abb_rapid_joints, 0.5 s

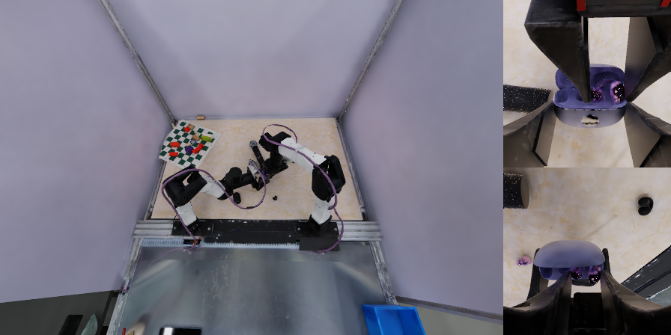R joints 38 102 86 -74 1 100, 249 -77 130, -2 -1 -100, -88 -47 3, 29. L joints -50 101 31 60 13 1, 254 -57 101, 44 -88 -18, -89 -45 4, 65. Camera -186 -29 974, 49 4 -87, 1 -100 -4
T_ROB_R: MoveAbsJ [37.5,102.3,86.5,-74.5,1.2,99.7], vmax, fine, tool0;
T_ROB_R: g_MoveTo 28.8;
T_ROB_L: MoveAbsJ [-49.9,100.8,31.0,60.0,13.1,0.6], vmax, fine, tool0;
T_ROB_L: g_MoveTo 64.8;

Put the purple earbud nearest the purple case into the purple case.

T_ROB_R: MoveAbsJ [37.5,102.4,86.1,-74.4,0.6,100.1], vmax, fine, tool0;
T_ROB_R: g_MoveTo 24.4;
T_ROB_L: MoveAbsJ [-49.9,100.8,31.0,59.7,13.1,0.6], vmax, fine, tool0;
T_ROB_L: g_MoveTo 23.5;
